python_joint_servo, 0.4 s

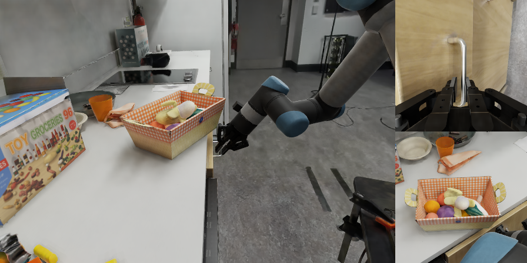R joints -227 -51 111 -168 -58 28, 619 -280 90, 57 16 -80, -75 -29 -59, 13. Camera 379 456 557, 36 -81 -45, -92 -39 -4
arm.servo_j([-3.965, -0.895, 1.936, -2.938, -1.019, 0.494])
arm.gripper.move(0.013)

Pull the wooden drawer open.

arm.servo_j([-3.976, -0.902, 1.954, -2.939, -1.013, 0.478])
